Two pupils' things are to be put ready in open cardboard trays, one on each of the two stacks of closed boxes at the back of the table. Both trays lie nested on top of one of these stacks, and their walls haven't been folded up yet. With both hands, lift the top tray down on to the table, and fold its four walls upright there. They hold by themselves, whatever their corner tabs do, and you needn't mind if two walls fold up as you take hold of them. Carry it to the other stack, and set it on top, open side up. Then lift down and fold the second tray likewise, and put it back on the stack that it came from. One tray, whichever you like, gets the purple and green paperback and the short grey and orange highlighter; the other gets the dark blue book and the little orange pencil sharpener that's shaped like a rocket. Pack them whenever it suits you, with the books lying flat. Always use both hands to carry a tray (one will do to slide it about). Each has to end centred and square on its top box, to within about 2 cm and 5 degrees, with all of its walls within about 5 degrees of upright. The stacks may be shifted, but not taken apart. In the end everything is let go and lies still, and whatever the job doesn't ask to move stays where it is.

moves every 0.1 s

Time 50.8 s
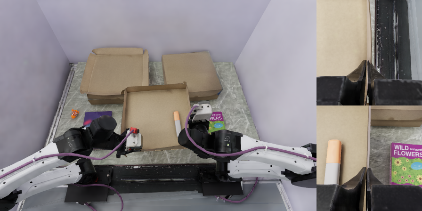C559 R541659329495539592599493508002 L488665298585553504503502400002

R497497524502493507499 L521482526507501494499
R499497526502493508499 L522482527507500494499
R500497527502492508499 L523482528507500495499
R501496529503492509499 L524482530507500495499
R502496530504492508499 L524481531507500495499
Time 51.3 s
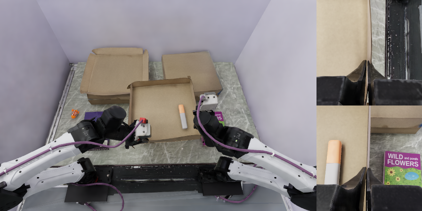C559 R547660339494539592599493509002 L495666307585553505505503400002

R501494531505492508499 L524482531507500495499
R500492532505491509499 L523483530506500496499
R502491534506491509499 L524482532506500496499
R503490535507491509499 L525483533506500496499
R503491538508490508499 L526484535506500497499
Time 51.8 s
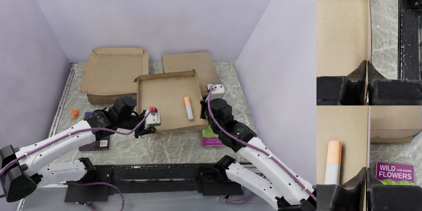C559 R555660350493539592599495510002 L503666318585553507506503400002

R505490540508490507499 L527485535506499497499
R507489542509490506499 L528485536505499497499
R508487543510490506499 L528486537505499497499
R504485536510491506499 L524485531505500497499
R507483535510492505499 L524484530505501497499
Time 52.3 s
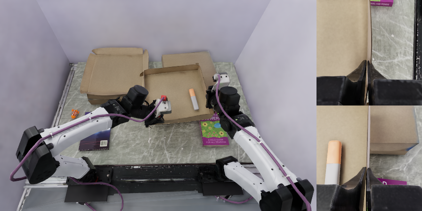C559 R563663364490539591599496513002 L512668331584554509509503400002

R512480536510494504499 L524483530505501497499
R517479540510495504499 L527483534505501497499
R512478533510495504499 L522482527505501497499
R514480533510497504499 L522484527505502497499
R517481534509498503499 L522484527505502497499
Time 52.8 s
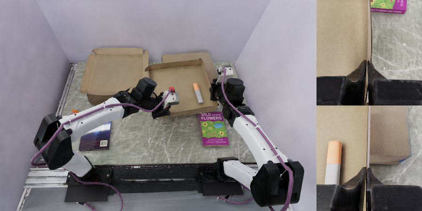C559 R569664375488539591599496514002 L519669341583555510511503401002

R523482540508500503499 L526484532505502497499
R518483532508499503499 L521485525504502497499
R519486533507500503499 L520487525504503498499
R520487534507500503499 L519488527503503498499
R522487538507501503499 L521488531504503498499
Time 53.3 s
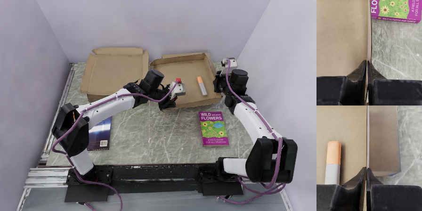C559 R576665388489539591599497513002 L526670353583554512512503401002

R523492541506501503499 L520492534503504499499
R522496540505501503499 L519494533502504499499
R519493535505501503499 L515492528502504499499
R520493536505501503499 L515493529502503499499
R521494537505501503499 L515493530501503500499
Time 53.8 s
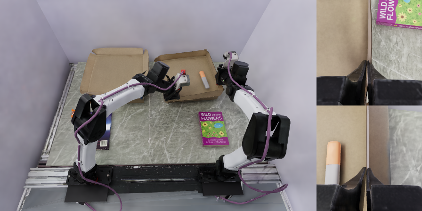C559 R582669402489541590599497513002 L532673367583555511512501401002

R519492533505501502499 L514492526502503500499
R520493533505501502499 L516491529503503498499
R519493530505502502499 L516489527504503497499
R519490529506502503499 L516485527505502496499
R518495525505502503499 L515487524505502495499
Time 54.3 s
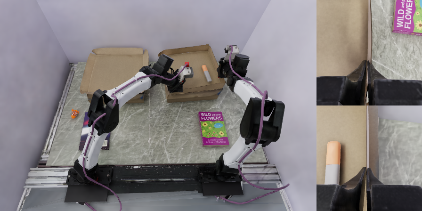C559 R588671414490540591599496513002 L538676379583554511512502401002

R515500520504502503499 L513488519504502495499
R512499513503502503499 L510486513504502496499
R510501509503502503499 L508487509504502496499
R508502506503502504499 L506488506503502496499
R508502505503502504499 L505488505503502496499
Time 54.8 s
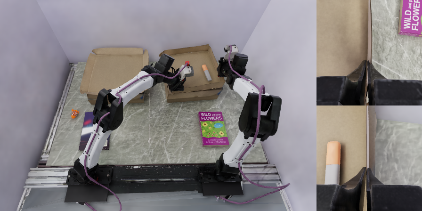C559 R589674418490541591599496513002 L539679383584554511513501401002

R509503505502502504499 L505489506503502496499
R509503505502503504499 L504490506503502496499
R509504504501503503499 L504491505503502497499
R508505504501503503499 L504493505502502497499
R509506503501503503499 L503495505502502497499
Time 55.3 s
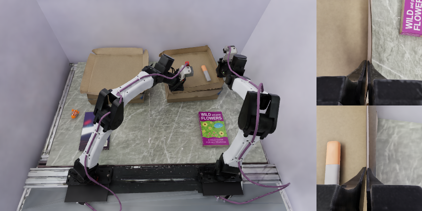C559 R589677419489542590599496513002 L539680384584554511513500401002

R510504502501503503499 L503495505502502497499
R510503501501503503499 L503494504502502498499
R510501501501504503499 L503494503502502498499
R510501500501504503499 L503493503502502498499
R510500500501504503499 L503493503502502498499
R510500500501504503499 L502493503502502498499
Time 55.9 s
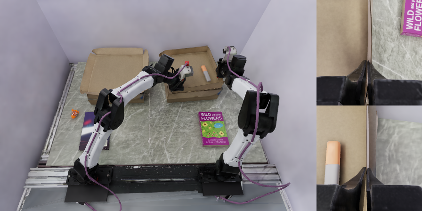C559 R589678420489542590599496513002 L540680384584553511513500401002

R508500500501503503499 L502493503502502498499
R506500500500503503499 L502494502502502498499
R505500500500502503499 L502494501502502498499
R503501499 L501494500
R503501500 L501495499
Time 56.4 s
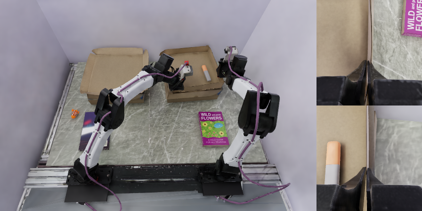C559 R590678420490541591599499512002 L540680385585552510512501401002

R502501500 L502495499
R502501500 L502495499
L502495499
R502501500 L501495499
L501495499
L501495499
L501495499
L501496499
L501496499
L501496499
L501496499
L501497499
L501497499
L501497499
L501497499
L501497499
L501497499
L500497499
L500497499
L500497499
L500497499
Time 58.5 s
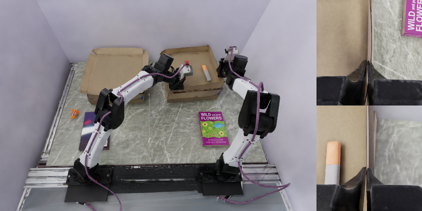C559 R590678420490541591599500511002 L540680386585552510511501401002

R499499499500500500540 L498499500502499502540
R498497499501499500540 L495501502503499504540
R499484497503500500540 L495483504509497504540
R500472494506500501540 L496467505513496504540
R500460491507503502540 L493452507513492500540
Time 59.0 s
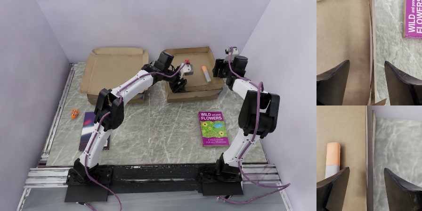C559 R591678419491541591599500510067 L541675387587549511508508401068

R500449489509506502532 L489440510513488497531
R489446490509506503510 L473457510507484499509
R479454492508505505505 L460480512501481501500
R469468492505503506500 L449510513493479504500
R470481494502501505500 L454528517490480506500
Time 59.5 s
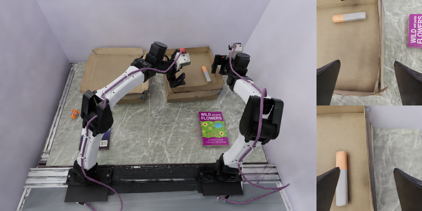C559 R589668418495534594600501505087 L534655387589540523517518403087

R466483494501501505500 L452534520488479507500
R466479494502502506500 L451531518488479506500
R460478493502502506500 L446527513487479506500
R466478493502501506500 L455518511491481505500
R466478492502501506500 L453513513492480504500
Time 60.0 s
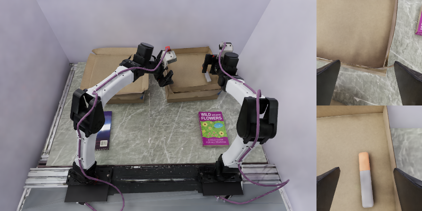C559 R576667418494534594600504505087 L519660392584544532531510405087

R467479492501502506500 L452516512491480504500
R462479492501502506500 L446523511488478504500
R468479492501501505500 L454524511489481505500
R466478492501501506500 L452524511489480505500
R467476493502502506500 L451523510489480504500
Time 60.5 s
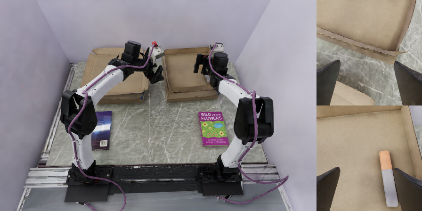C559 R565668417493535593600508505087 L506660395580544540543504410087

R463475493502503506500 L445526509487478504500
R468474494502502505500 L453523508489481504500
R466473495503501506500 L452522509489480504500
R467472496503502506500 L452523508489480504500
R463473497503502507500 L446526507487478504500
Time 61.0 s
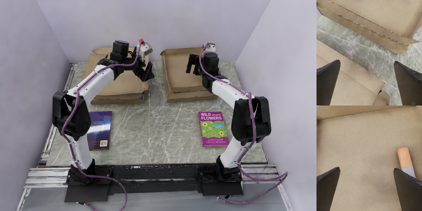C559 R554667415493535593599511504087 L492660399575546548555497417087

R469475497502502506500 L454526506488481505500
R466479497501501506500 L451525506488480504500
R467484497500502506500 L451527504486480504500
R462488497499502506500 L445529503485478504500
R469491498499502505500 L452528502486481504500
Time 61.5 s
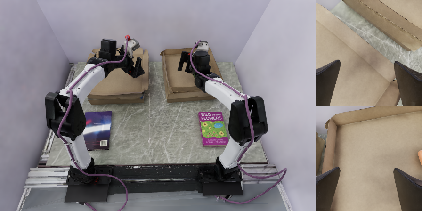C559 R542663415491533594599516504087 L477660404568546557567493426087

R466493497498501505500 L451529501485480504500
R467493497498502505500 L451530499484480504500
R462491497499502506500 L445530500483478503500
R469491497499502505500 L453529498484481504500
R466492495499501505500 L451527499485480504500
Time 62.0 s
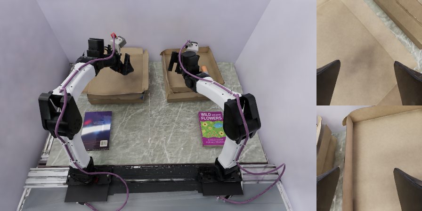C559 R530664414489534594598519504087 L463661407560550563577487437087

R467492496498502505500 L452526499485480503500
R462490497499502505500 L446525502484478502500
R470490496499502505500 L454523501486481503500
R467492494498501505500 L452523503486480503500
R467492495498502505500 L453525504485480503500
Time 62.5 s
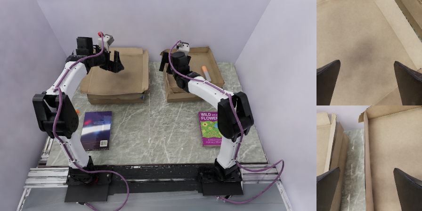C559 R519664414488534593597523504087 L449661409552552567584483449087

R461490496498502505500 L447529505484478502500
R469491496499502504500 L454531504484480502500
R467493493498501504500 L451539503482480502500
R468493494499501505500 L452544503480480501500
R462491496499502506500 L447544504480478501500
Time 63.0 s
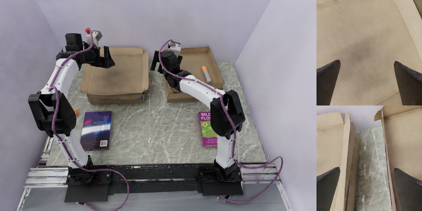C559 R508664414487534593596527504087 L436660413543554572590479462087

R458492496500501507500 L440544504479476500500
R454493495500501507500 L438544502479475500500
R457494494500501507500 L442543501479476500500
R470493496500502506500 L458542497480481500500
R477496495499501504500 L464539498483483501500
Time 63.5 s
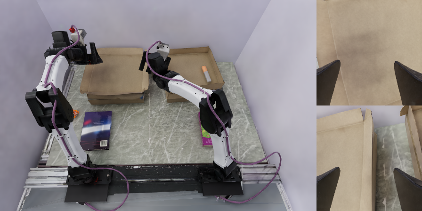C559 R493665414484532593594533505087 L418662416531560574595474481087

R482499495 L469536499485486501500
R481499494 L468534501487486502500
R481500494499500502500 L467533502488486502500
R481499492 L469535500487487502500
R483496493499499502500 L474535499487488501500
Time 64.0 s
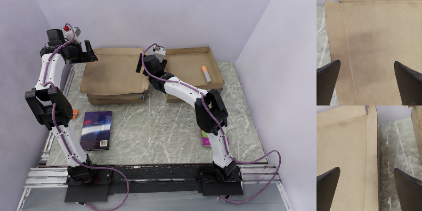C559 R489669413484533593594533505087 L411662419527559576596474486087

R486493495 L477535498487489501500
R486491496 L478535497487489501500
R486492495 L478535497488489501500
R485494494500499501500 L477535497488489501500
R487494493 L479536496488489501500
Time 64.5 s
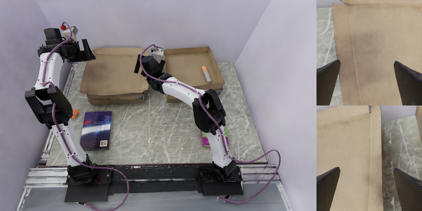C559 R486670414483533593594534505087 L408662421525559576596474488087

R489493494 L481535497488489501500
R491490495 L484535496488490501500
R492489495 L485535496488490501500
R491489495 L485535495488491501500
R491489495 L485535495488491502500
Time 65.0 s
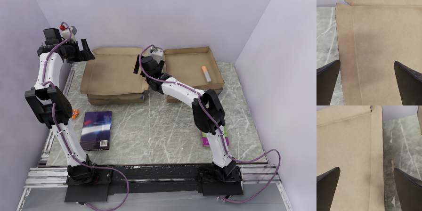C559 R485670413483533593594534506087 L407663421524560576596473491087

R492491495 L486533495488492502500
R496496496 L489524495491493502500
R500501498 L492511496495495502500
R503502500 L495499498499497502500
R503500501 L498495499
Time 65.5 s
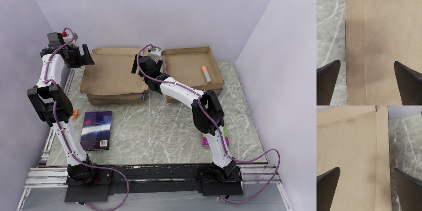C559 R483668412482533593594534506087 L404672420518569571597474501087

R502499501 L500494500
R501498501 L501494500
L502494500
R500498500 L502494500
L502494500
L502494500
L502494500
L502494500
L501494500
L502495500
R501508500499500499500 L501504500499501499500
R501516501497501498500 L501512500498501498500
R502520500497501497500 L501516500497501498500
R501525500496500496500 L501521500495501498500
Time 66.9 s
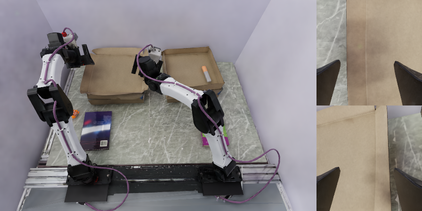C559 R483669412483534592594534505087 L404672420517569571597475501087

R501528500496500496500 L500525500494500498500
R501528500495500496500 L500528500494500497500
R501526499496500496500 L500529500493500497500
R501524499496500496500 L500532500493501497500
R501523498496500497500 L500535500492501497500
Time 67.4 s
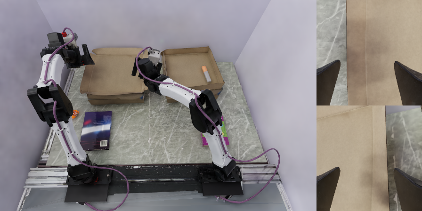C559 R483674412483536592595532504087 L404672420518569571597474501087

R501523498496500497500 L500538500492501497500
R501524498496500496500 L500540500491500497500
R501523499496500496500 L500538500492500497500
R502521499496500497500 L500535500492500497500
R502518499497500497500 L500533500493500497500
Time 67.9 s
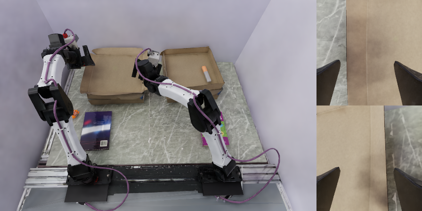C559 R483677412484538591595531504087 L404674420518570569597474501087

R502514498497500498500 L500533500493500497500
R501513498498500498500 L500532500493500497500
R502513498498500498500 L500532500493500497500
R501513498498500498500 L500529499493500497500
R502512498498500498500 L500520499495500498500
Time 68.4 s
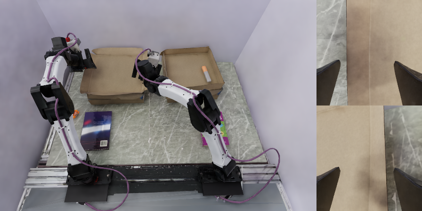C559 R483678412484538591595530504087 L404682420519573565596472503087

R502511498 L500506498
R502507498 L500496499
R501503499 L500493500
L500493500
L500493500
L500493500
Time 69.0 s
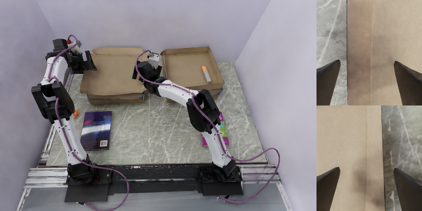C559 R484681412485540590596529503087 L404684419520574564596471503087

L500493500
L500493501
L499493501
L500493501
L500495501
L500496500
L500496500
L500496500
L500496500
L500496500
L500496500
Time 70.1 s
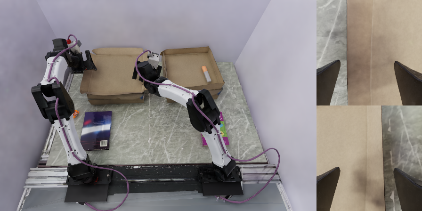C559 R484681412485540590596529503087 L404684419520574564596471503087

L500496500
L500497500
hold
hold
hold
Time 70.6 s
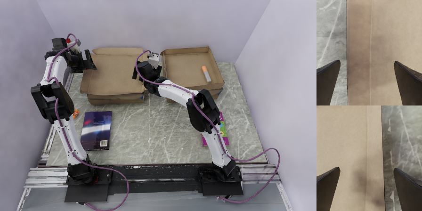C559 R484681412485540590596529503087 L404682419520574565596472503087

hold
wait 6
R491499500500500500460 L508502501500501500460
R482499499500500500460 L516502501500501500460
R490504498499501495460 L510503501500499504460
R497508495497501490460 L501506499499498507460
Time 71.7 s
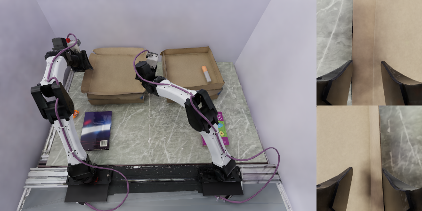C559 R483682412488541591596527501038 L403682420518574565596473504037

R501505493497500485460 L501505499498498513460
R502499496498500482470 L502504498498499516471
R499497496499498480492 L507504498497501519492
R499496496499498479500 L504505497496500521494
R494491498501498484500 L506508496496501518496
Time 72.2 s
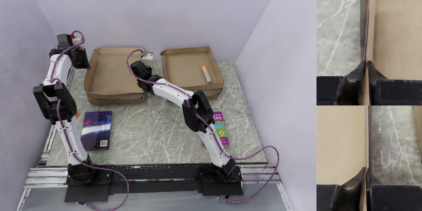C559 R484682412496543590600508500002 L405678421506574567599489503004

R490487500502498488500 L507509496496501515500
R494490499501498491499 L506513491494500510500
R497493498500499493499 L504517487492500507500
R496476497503499498499 L501499489496499505498
R493457497507500502499 L498481491501497504498
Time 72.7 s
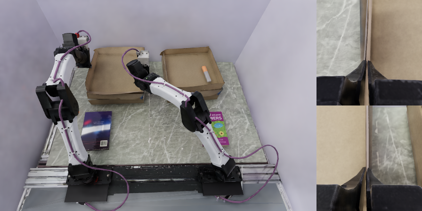C559 R483680412499543590600499501002 L407677421501575566600497502003

R499452488508500503499 L503474483502497504498
R506447479508500505499 L508468477503497504498
R516450468507501504499 L516475467502497504499
R525453462505502502499 L522484462500497503499
R522463470504502502499 L518495469499497502499
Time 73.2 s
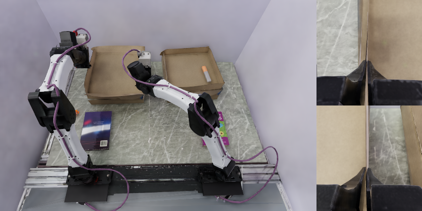C559 R486671402498541591600499503002 L412666410499573568600499503002

R522471471504502502499 L517500471499496502499
R523477470503503502499 L518504470498496501499
R526480466502503501499 L519507466497496501499
R528475464503503501499 L520502463497495501499
R530473463503503501499 L520498462498495501499
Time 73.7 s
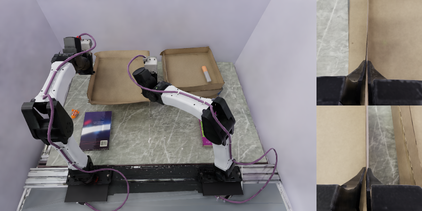C559 R494669389498542591600498503002 L420664397498574567600499503002

R532476461503504500499 L521500460498495501499
R524480472502503500499 L513504470497495501499
R524483471502504500499 L512506469496494502499
R527486469501504500499 L513508468495494502499
R532489462500504499499 L517511461494494502499
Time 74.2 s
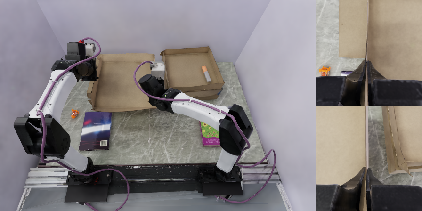C559 R502665377498541591600498503002 L427660385498574567600499504002

R528487469500504499499 L512510467495494502499
R528485469501504498499 L510508467495493502499
R529488468500505498499 L510509466495492502499
R535492462500505498499 L513511461494492503499
R531491470500505498499 L509512468495492502499
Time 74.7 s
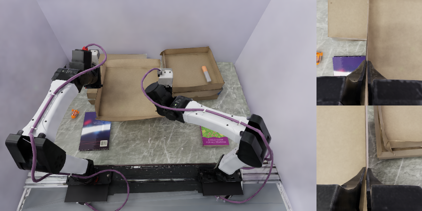C559 R509661365499542591600498503002 L435658372498574567600499504002

R531490469501505498499 L508509468496492503499
R532491468501505498499 L509510468496492503499
R535493463500506498499 L512510464495491503499
R531492471500506498499 L507511473496491503499
R531492471501505498499 L507511473496491503499
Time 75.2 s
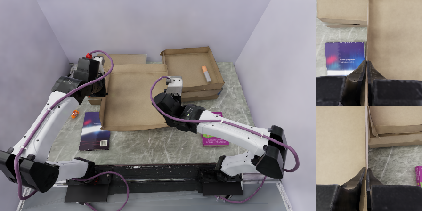C559 R517658353500542591600497502002 L443655360499574567600498505002

R531496469501505499499 L509513471496492503499
R533498466500505500499 L511514470496492504499
R536496463501505500499 L514514467497493503499
R535497462501505500499 L514515466497493503499
R529500472500504500499 L508518475496493504499
